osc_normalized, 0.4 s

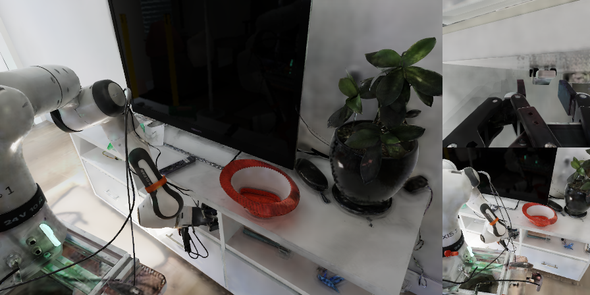R 524 -203 -172, 68 -63 -37, 68 73 0, 41. Camera -173 -640 685, 72 44 -54, 48 -88 -8

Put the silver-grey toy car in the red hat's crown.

[-0.002, 0.000, -0.004, -0.004, 0.002, 0.000, 1.00]
